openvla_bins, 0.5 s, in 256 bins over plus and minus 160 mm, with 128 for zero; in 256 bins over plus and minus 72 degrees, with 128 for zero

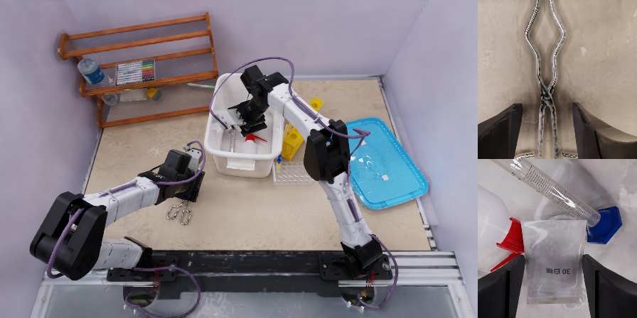R 28 -119 1007, -42 41 81, -52 -84 16, 56. L -165 106 959, 19 2 98, 94 28 -19, 50. Camera 898, -2 -50 -87

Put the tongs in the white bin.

129 116 104 130 127 133 211 127 128 125 127 127 128 0
